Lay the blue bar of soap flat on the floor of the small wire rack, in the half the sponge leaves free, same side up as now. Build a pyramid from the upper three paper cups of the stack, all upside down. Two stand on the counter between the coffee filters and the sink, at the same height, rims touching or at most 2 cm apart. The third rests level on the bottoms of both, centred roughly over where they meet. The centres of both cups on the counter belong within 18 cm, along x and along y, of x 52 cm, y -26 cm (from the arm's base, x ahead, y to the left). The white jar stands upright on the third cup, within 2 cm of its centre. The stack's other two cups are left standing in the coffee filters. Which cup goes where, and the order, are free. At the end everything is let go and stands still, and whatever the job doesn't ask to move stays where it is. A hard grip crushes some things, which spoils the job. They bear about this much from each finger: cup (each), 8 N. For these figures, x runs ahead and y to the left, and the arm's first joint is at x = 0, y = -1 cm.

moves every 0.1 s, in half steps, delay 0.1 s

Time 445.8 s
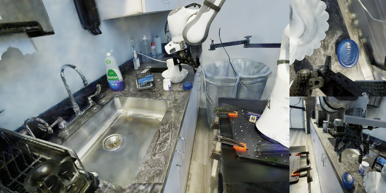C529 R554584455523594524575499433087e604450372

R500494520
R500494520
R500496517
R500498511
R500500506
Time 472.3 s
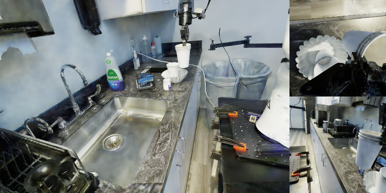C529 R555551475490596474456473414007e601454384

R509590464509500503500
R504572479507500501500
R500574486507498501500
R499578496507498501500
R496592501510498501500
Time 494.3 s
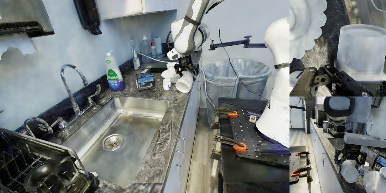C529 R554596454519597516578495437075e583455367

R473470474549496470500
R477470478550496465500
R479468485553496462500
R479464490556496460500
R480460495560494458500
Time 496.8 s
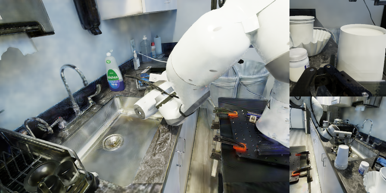C529 R539590434563509577577497437075e551506309

R493504502
R494502503
R497502503
hold
hold
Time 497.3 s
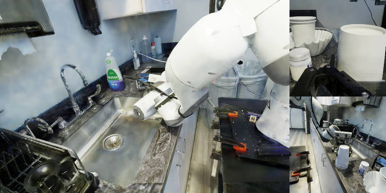C529 R538590434563508577578499437075e551507310

hold
hold
hold
R500498500500500500513
R500498500500500500513
R500498500500500500510
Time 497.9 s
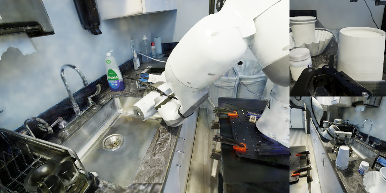C529 R538590434563508577578499437083e551507310

R500500500
R500500500
hold
R500500500
hold
R499494499485498510500
R497490497471496519500
R496486496455494526500
R501484490445492531500
R508484483438490532500
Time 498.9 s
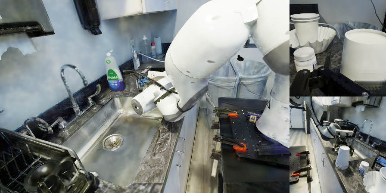C529 R536589436561517577579499438088e552501312

R512490476435490535500
R514496471434488534500e595318592
R512502470434488534500e603326606
R509508467433488535500
R507512465431486536500
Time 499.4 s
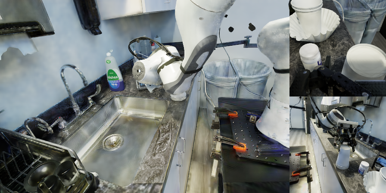C529 R535584437552549570581497442088e563476322

R504514462431486536500
R502516458431484536500
R499518455431484536500
R494520452431482536500
R491526452431482536500
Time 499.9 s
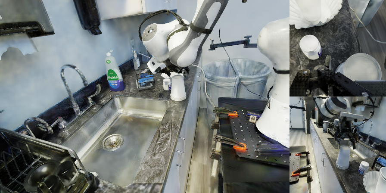C529 R536580437536577552584496446088e581457340

R487532451434482536500
R484536454436482538500
R478530462441482538500
R477524472447482538500
R476518479450482538500
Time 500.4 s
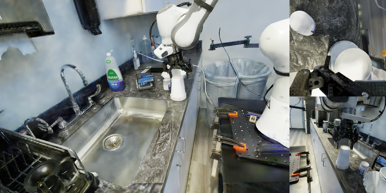C529 R537583432517597520588494452088e596450354

R476520488464486532500
R476522493476488524500
R474522495486490517500
R470516496493492513500
R469510498496492513484
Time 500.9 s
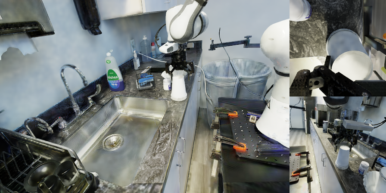C529 R538586430506600500590495457088e599449362

R470508502500492511484
R473504505502492510488
R475502506502494510500
R476500507502494510500
R476498507504494510500
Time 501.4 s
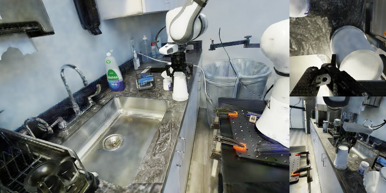C529 R537588429505600498590495457071e599450364

R478498509504494510500
R478498509504494510500
R485498504502494507500
R490500502500496506500
R494500500
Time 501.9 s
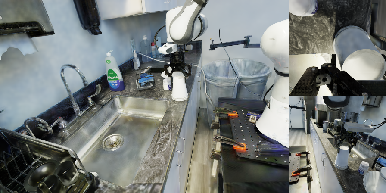C529 R535588430502600500591499459071e599450365

hold
hold
hold
hold
R501500499500500500495
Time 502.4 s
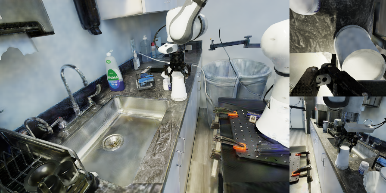C529 R534588430500600500591500460071e599450365

R501500499501500499495
hold
hold
R503476500
R503450500
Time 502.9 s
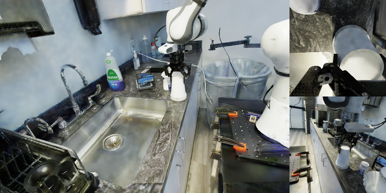C529 R534588430500600499591500460066e599450364

R503404500
R507360501
R507330501
R507314498
R508362494
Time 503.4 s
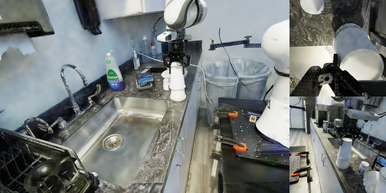C529 R533572431499600499591501459066e600449352

R510414490
R511462489
R510486490
R510494493494500497500
R510494493494500497500
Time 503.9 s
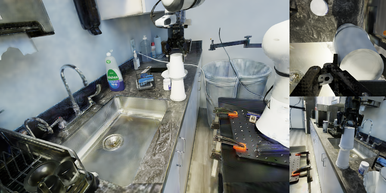C529 R533558431500600502592501460066e601450340

R506494494
R500492497
R499492499
R499494501
R499496501
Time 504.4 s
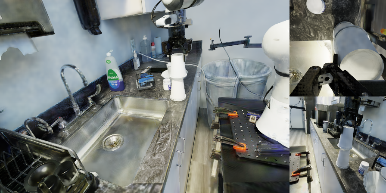C529 R534558430501600500592499460066e601450340

hold
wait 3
R515500528
R526500556
R532502573
R537504589
